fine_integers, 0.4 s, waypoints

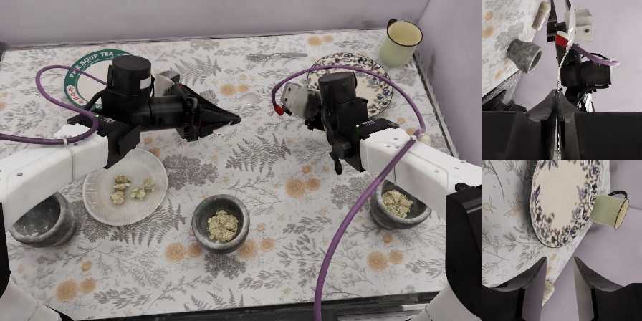R 464 -229 105, 79 -10 -61, 58 -24 78, 30. L 371 13 197, 37 -86 -35, 47 -16 87, 2. Camera -11 -11 746, 47 1 -88, 2 -100 0
46430,-22885,10547,19032,14172,8396,2983,37136,1338,19727,17842,7348,200,167

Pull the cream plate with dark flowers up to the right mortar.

46958,-23888,6084,18003,15712,7301,3064,37136,1338,19728,17842,7348,200,0
